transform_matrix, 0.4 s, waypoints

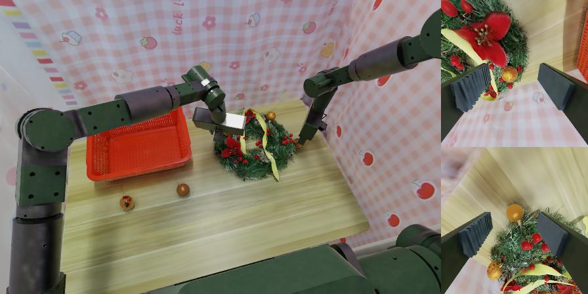R 464 -381 86, -1 0 -100, -77 64 0, 64. L 516 -80 131, 27 -14 -95, 45 90 0, 64. Camera 64 38 828, 49 -12 -86, -24 -97 0
right matrix: -0.641 -0.768 -0.006 0.464 -0.768 0.641 -0.003 -0.381 0.006 0.002 -1.000 0.086; gripper: 0.064
left matrix: -0.852 0.446 0.273 0.516 0.424 0.895 -0.137 -0.080 -0.306 -0.001 -0.952 0.131; gripper: 0.064

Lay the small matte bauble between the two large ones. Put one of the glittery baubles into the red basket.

right matrix: -0.641 -0.767 -0.006 0.464 -0.767 0.641 -0.003 -0.381 0.006 0.002 -1.000 0.086; gripper: 0.063
left matrix: -0.891 0.343 0.297 0.543 0.293 0.934 -0.203 -0.105 -0.347 -0.094 -0.933 0.128; gripper: 0.063
